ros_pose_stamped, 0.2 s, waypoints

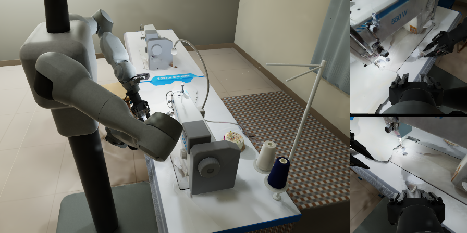R 301 -22 7, 50 36 -79, 59 -81 0, 35. L 279 116 74, 31 -45 -84, -82 -57 1, 36. Camera 191 -940 857, 17 80 -57, 98 -21 0
right_pose: {position: {x: 0.3013, y: -0.0215, z: 0.0069}, orientation: {x: -0.899, y: -0.294, z: -0.309, w: 0.099}}
right_gripper: {position: 0.0351}
left_pose: {position: {x: 0.2794, y: 0.1160, z: 0.0743}, orientation: {x: 0.851, y: -0.441, z: 0.251, w: 0.133}}
left_gripper: {position: 0.0363}

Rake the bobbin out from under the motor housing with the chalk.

right_gripper: {position: 0.0294}
left_pose: {position: {x: 0.2795, y: 0.1159, z: 0.0745}, orientation: {x: 0.851, y: -0.441, z: 0.251, w: 0.133}}
left_gripper: {position: 0.0347}
